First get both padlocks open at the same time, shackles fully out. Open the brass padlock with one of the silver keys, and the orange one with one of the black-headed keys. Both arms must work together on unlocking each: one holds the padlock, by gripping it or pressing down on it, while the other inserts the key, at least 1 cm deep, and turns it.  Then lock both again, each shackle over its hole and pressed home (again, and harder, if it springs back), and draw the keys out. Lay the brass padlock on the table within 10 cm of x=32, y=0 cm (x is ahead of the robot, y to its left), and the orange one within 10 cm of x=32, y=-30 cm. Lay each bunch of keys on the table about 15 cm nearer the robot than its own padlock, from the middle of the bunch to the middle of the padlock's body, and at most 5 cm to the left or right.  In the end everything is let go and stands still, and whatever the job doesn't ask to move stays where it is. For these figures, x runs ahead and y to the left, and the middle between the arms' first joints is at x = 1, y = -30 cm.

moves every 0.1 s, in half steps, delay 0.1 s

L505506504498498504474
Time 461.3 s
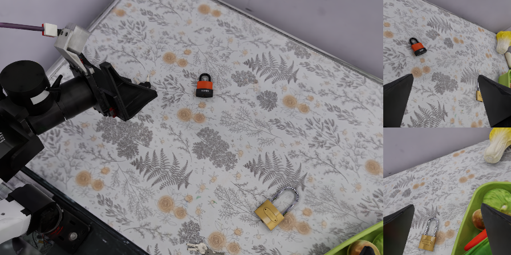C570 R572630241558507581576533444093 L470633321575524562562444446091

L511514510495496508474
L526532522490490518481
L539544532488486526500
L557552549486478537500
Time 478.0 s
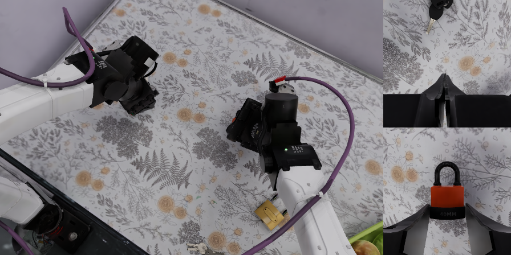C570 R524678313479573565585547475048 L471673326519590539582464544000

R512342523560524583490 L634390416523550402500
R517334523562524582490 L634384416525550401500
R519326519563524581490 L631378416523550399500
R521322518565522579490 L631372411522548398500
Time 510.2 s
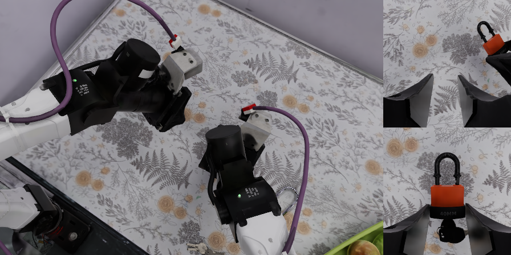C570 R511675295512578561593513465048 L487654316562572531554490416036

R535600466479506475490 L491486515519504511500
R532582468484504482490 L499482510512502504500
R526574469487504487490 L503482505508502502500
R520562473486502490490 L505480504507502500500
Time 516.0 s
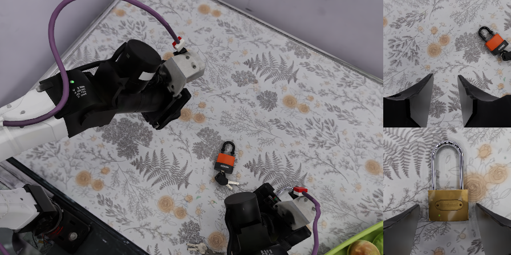C570 R541687266555569547563503422077 L486652318559572536552500415036

R500516496492496498460
R498510497494498499460
R497504499497498499460
R497504499498498501460
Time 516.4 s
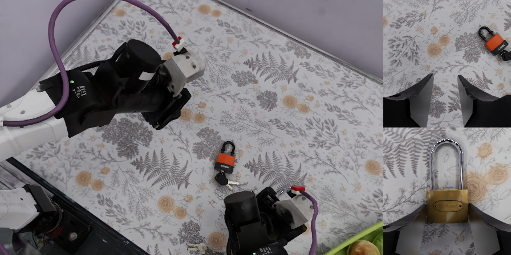C570 R541689265555570546564500423057 L486652318559572536552500415036

R497504499498498501460
R497504499498500501460
R497502499 L505506485500502500488
R497502499 L509510473500506500488
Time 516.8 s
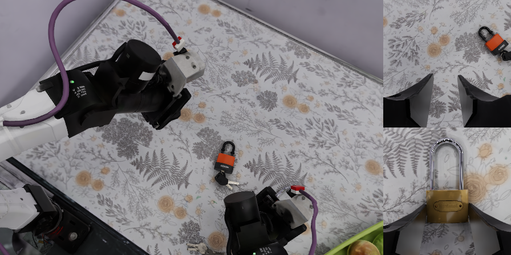C570 R541689265555570546564500423057 L486652318559572536552500415034

R497488499 L518520439499514503490
R497474499 L525532406499520503500
R498438504502500503490 L527546376498524504500
R496402512507498507490 L530550365498524504500
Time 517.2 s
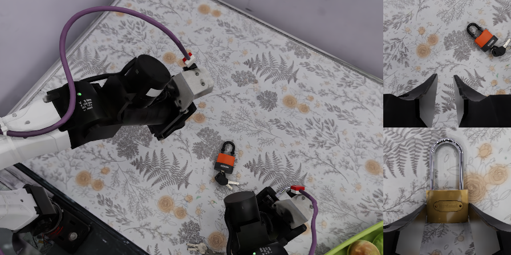C570 R541688264555572543564497424057 L492656303562573527540501408024

R495382537524496523490 L531548366498524501500
R495366563544494539490 L533548370498522501500
R495374584558490550490 L531548374498520501500
R489386597564486556490 L532546375498520501500
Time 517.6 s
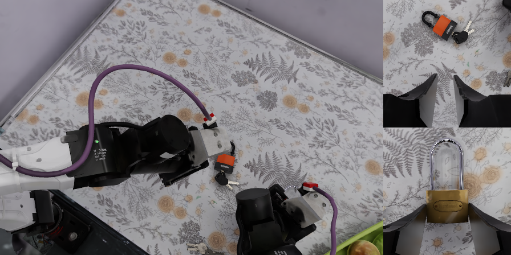C570 R543679267546575548563511423057 L497662283565574517525501403024

R477394609572482561490 L533552374498520501500
R471396611575480561490 L532564375499520506500
R469394610579478564490 L531568374499520506500
R468382613583480566490 L532566375499520506500
